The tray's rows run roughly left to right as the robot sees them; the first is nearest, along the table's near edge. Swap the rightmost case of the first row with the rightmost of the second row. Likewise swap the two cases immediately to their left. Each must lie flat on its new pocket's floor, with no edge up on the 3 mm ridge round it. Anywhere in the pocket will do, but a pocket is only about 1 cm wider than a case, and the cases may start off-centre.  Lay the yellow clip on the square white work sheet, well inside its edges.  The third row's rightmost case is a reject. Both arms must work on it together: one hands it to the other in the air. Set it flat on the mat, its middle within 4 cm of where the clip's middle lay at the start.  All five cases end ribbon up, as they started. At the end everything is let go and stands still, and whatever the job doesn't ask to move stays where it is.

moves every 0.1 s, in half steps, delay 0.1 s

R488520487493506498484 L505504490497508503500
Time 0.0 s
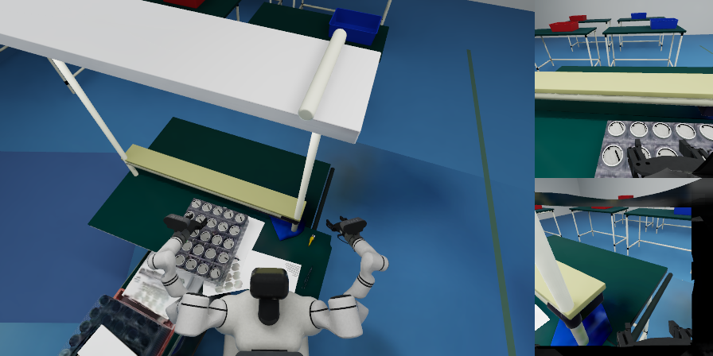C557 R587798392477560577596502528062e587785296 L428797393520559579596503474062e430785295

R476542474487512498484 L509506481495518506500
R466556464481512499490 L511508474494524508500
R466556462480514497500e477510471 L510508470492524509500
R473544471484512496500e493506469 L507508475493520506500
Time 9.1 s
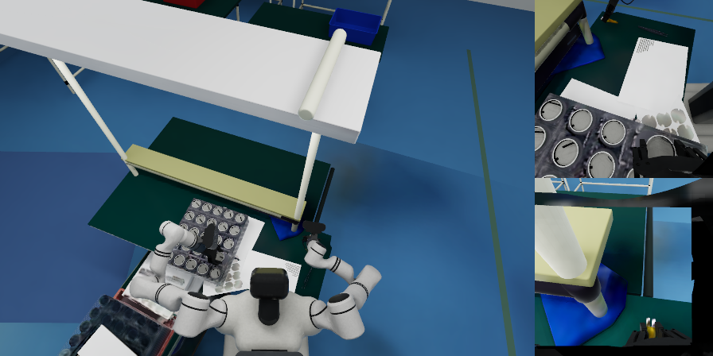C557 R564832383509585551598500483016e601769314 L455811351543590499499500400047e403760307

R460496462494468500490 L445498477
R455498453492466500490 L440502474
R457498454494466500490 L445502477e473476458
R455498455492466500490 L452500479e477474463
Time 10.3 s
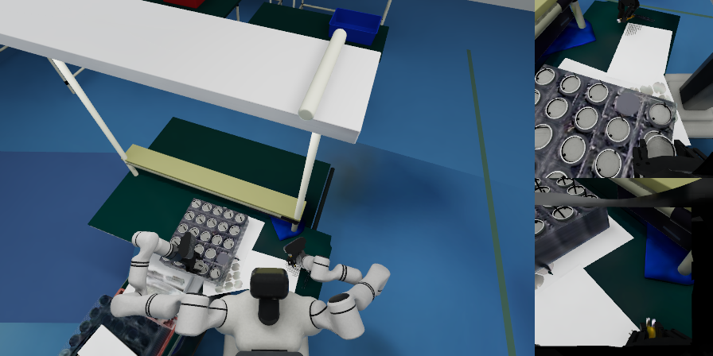C557 R536830356475589538583500555016e608763313 L434810341542591499499500400047e395752293

R449498455506466507490
R454498457506466505490
R454498457506466507490
R456500457506464507490
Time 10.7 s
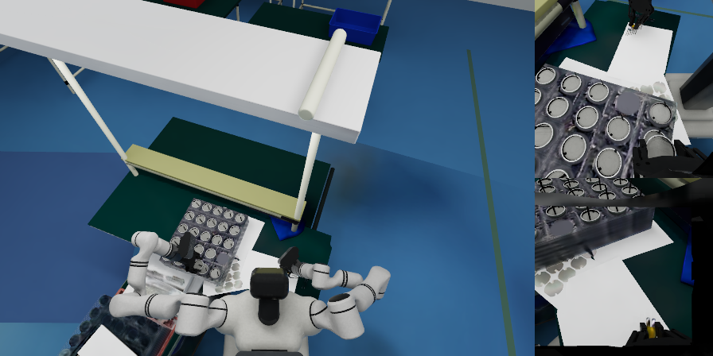C557 R526830346462586533566501575016e609764310 L433810341542591499499500400047e394751292

R458504458506466505490
R474526474503480503490e498516478
R487546491501494502490e494530464
R494546495
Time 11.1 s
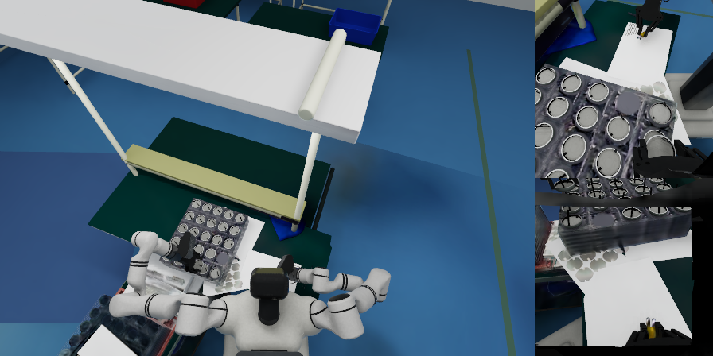C557 R520834339454584528550499586016e610765308 L433810341542591499499500400047e394751292

R493532498
R494516500501500502519
R496504499501500502519
R496498499501500502515
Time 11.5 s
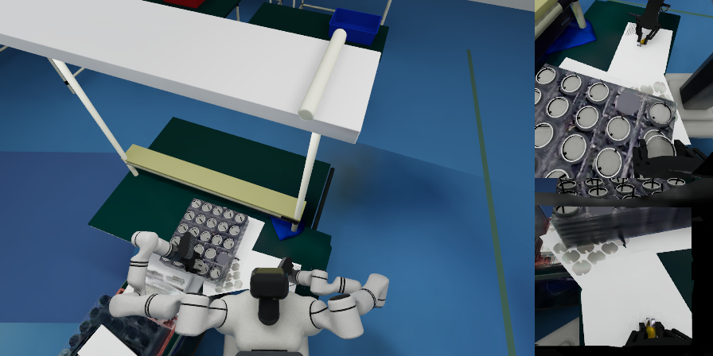C557 R519840339454584527551500586025e609768304 L433810341542591499499500400047e394751292

hold
hold
hold
hold
R494474500500498500516
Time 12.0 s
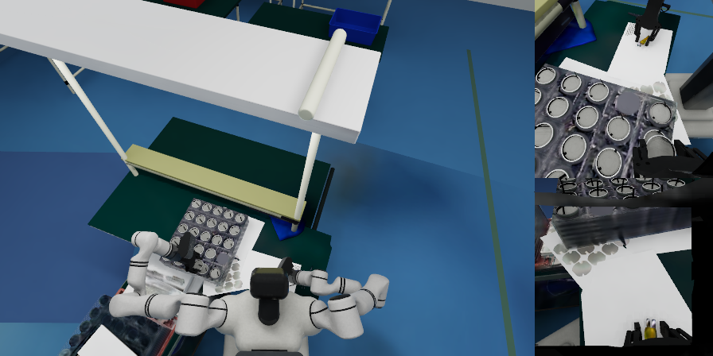C557 R519840339453584527551500586034e609767305 L433810341542591499499500400047e394751292

R489450499501496502516
R467452501503480503510
R449468498503466503500
R435470500504462507500
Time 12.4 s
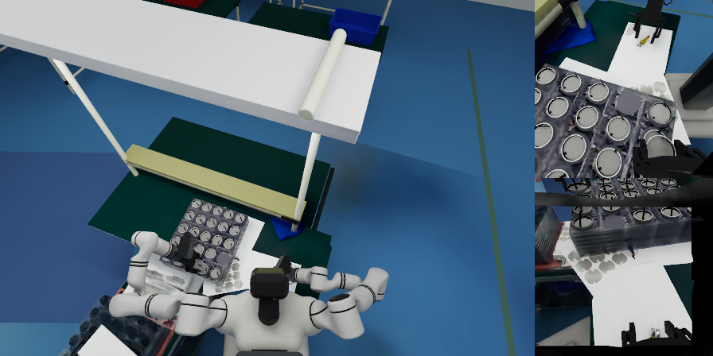C557 R514832338449583523542501591050e608764311 L433810341542591499499500400047e394751292

R433470499502464508500
R459480502501480504500
R459478502502478506500e479484533
R445476497502468506500e470476546
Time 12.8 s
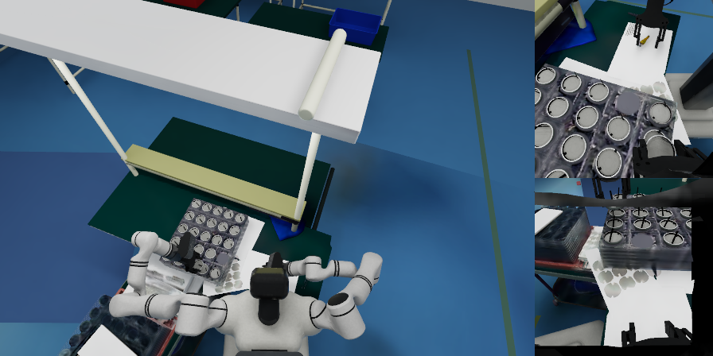C557 R503828337442581512520500598050e603758323 L433810341542591499499500400047e394751292

R456478498500480506500
R458476498501484504512
R445472497501482504512
R447470497501484504507
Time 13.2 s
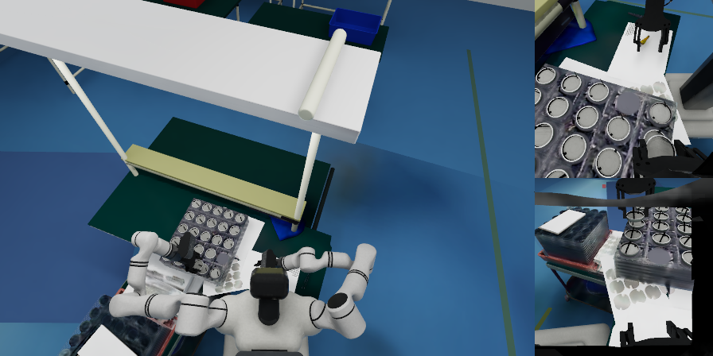C557 R493824337439579503505500600057e598755330 L433810341542591499499500400047e394751292

R451470496501492502500
R443464496
R436460494
R460474497
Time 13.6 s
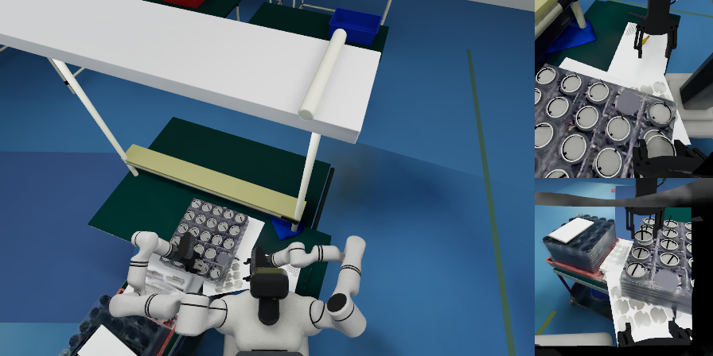C557 R482817336437578500500500600061e588752337 L433810341542591499499500400047e394751292

R460474497
R454470499e448498515
R450466492e448498513
R462478492
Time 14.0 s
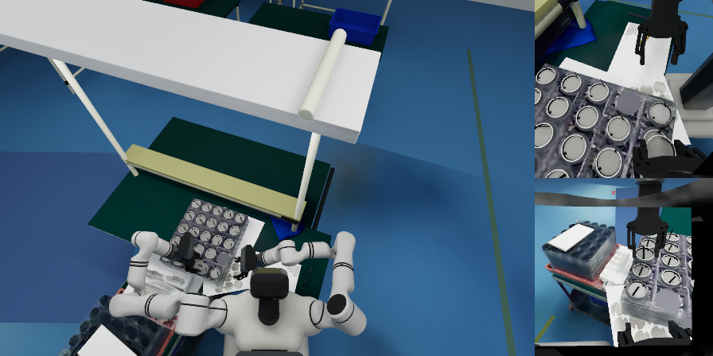C557 R473811336437578500500500600061e578751340 L433810341542591499499500400047e394751292

R474484495
R479486498
R480486497
R482488497
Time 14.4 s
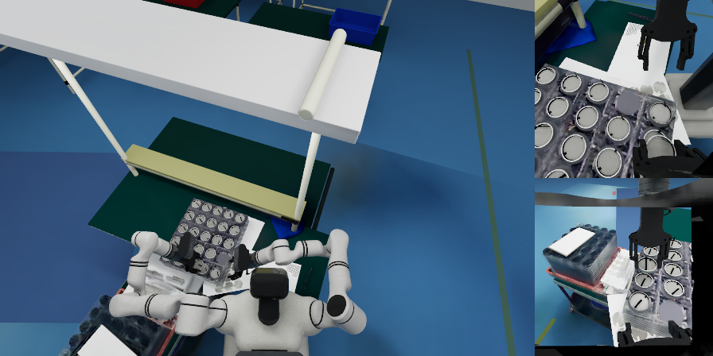C557 R468808335437578500499500600061e572749342 L433810341542591499499500400047e394751292

R485490498
R487492500
R489492497
R489492497 Le497492497
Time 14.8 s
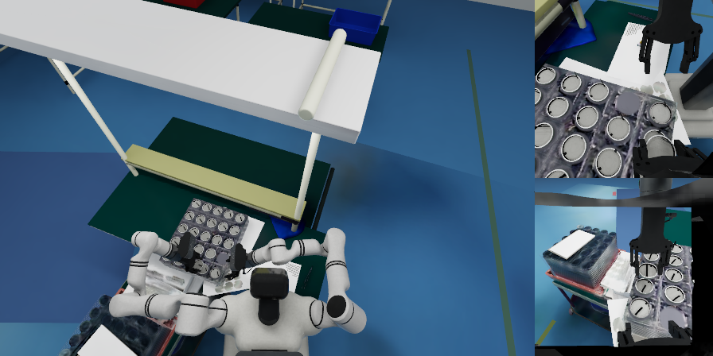C557 R465806335437578500499500600061e569748343 L433810341542591499499500400047e394751292

R489492499 Le497492497
R491494498
R496496499
hold
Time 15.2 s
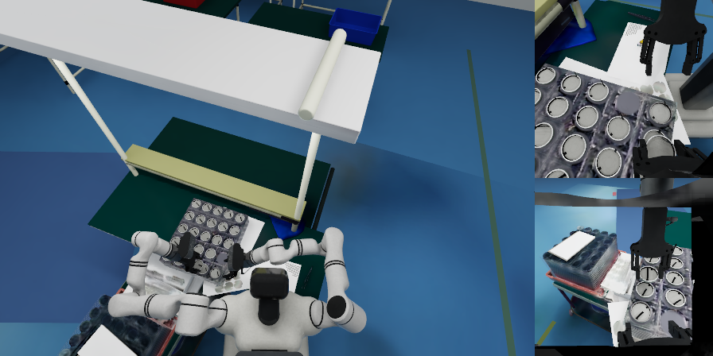C557 R463805335437578500499500600061e567748343 L433810341542591499499500400047e394750292

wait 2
R484512501
R469524501
R455536495
R450538494
